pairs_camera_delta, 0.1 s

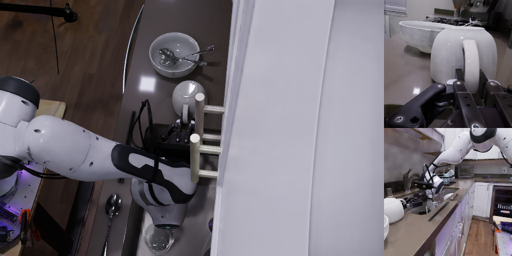R -16 -31 1276, 13 -85 51, 99 7 -14, 21. Camera 1135, 0 -48 -87

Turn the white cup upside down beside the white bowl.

position x=+1 y=+2 z=+3 rotation rx=+2.6 ry=-4.2 rz=+2.8 grip=-21
